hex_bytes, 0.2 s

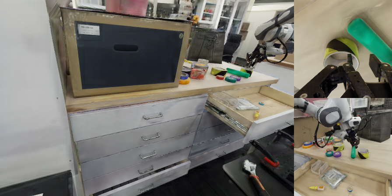R 816 209 1084, 3 94 34, -100 0 8, 31. Camera 311, 5 47 88, 100 -10 0

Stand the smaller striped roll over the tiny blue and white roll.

7F18008077F37F2807A5E
